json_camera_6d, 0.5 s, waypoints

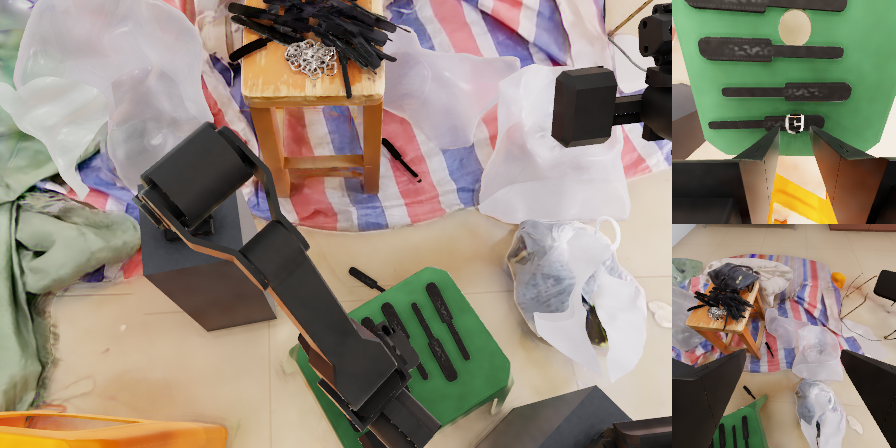R 273 -138 546, -8 -46 88, 99 -12 3, 86. L 24 232 792, 2 37 93, 54 78 -32, 27. Camera 742, -2 -37 -93
{"right": {"position": [0.273, -0.138, 0.546], "rotation": [-0.096, -0.880, -0.465, 0.992, -0.124, 0.030], "gripper": 0.086}, "left": {"position": [0.024, 0.232, 0.792], "rotation": [0.842, -0.509, 0.178, 0.539, 0.779, -0.321], "gripper": 0.027}}

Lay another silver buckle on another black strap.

{"right": {"position": [0.273, -0.138, 0.546], "rotation": [-0.090, -0.881, -0.465, 0.993, -0.116, 0.027], "gripper": 0.086}, "left": {"position": [0.026, 0.224, 0.776], "rotation": [0.838, -0.515, 0.181, 0.546, 0.775, -0.320], "gripper": 0.027}}
